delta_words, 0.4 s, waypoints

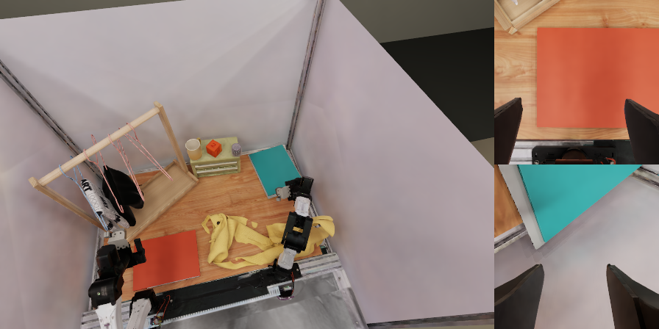R 279 1228 689, -16 68 71, -20 -73 65, 55. L -472 1052 274, -17 65 74, 97 0 23, 87. Camera 1334, 0 83 56, 100 0 0

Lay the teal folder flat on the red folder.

R right 42 down 35 away 12 cw 2 tipleft 2 open 1 L right 0 tipaway 0
